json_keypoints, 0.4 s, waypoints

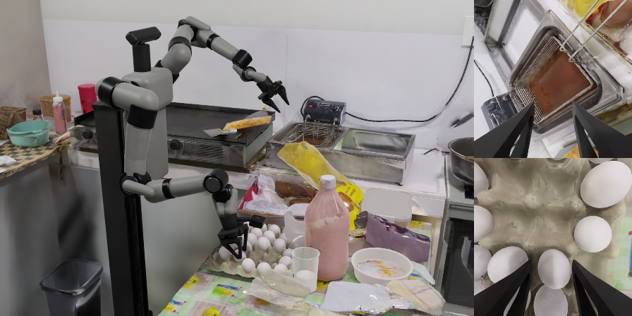R 430 -238 49, 33 1 -94, 3 -100 0, 46. L 396 367 367, 60 16 -78, -59 -56 -58, 45. Camera 898 -1602 888, -31 89 -34, 94 33 0
{"right": {"points": [389.9, -238.7, 161.7, 428.7, -204.6, 48.5, 430.9, -270.7, 48.6]}, "left": {"points": [323.9, 347.8, 461.1, 377.2, 349.0, 348.8, 415.5, 385.6, 386.1]}}

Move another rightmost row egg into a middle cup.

{"right": {"points": [399.5, -256.1, 196.6, 446.4, -217.7, 86.8, 448.7, -291.2, 86.7]}, "left": {"points": [323.8, 347.7, 461.1, 377.1, 348.9, 348.8, 415.5, 385.6, 386.2]}}
